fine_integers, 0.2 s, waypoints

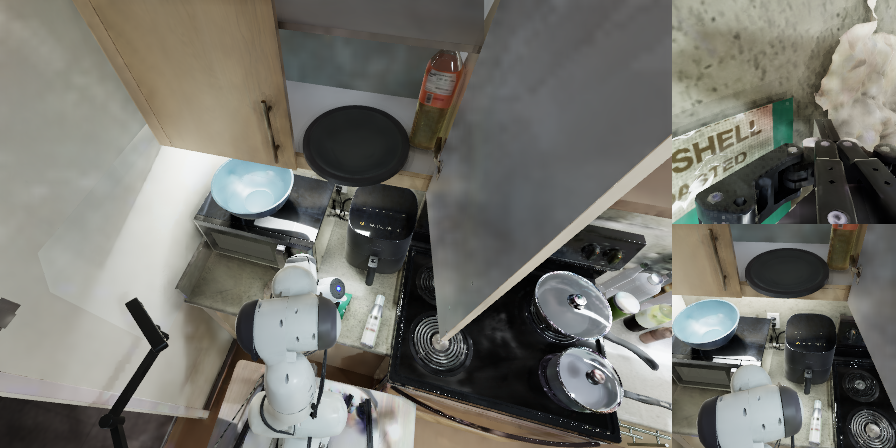R 407 148 21, 12 54 -84, 19 81 55, 0. Camera -28 -106 1320, 53 10 -84, 19 -98 0
40661,14832,2114,3316,29374,8803,0

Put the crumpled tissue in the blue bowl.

38337,16525,2126,3674,29264,8663,5
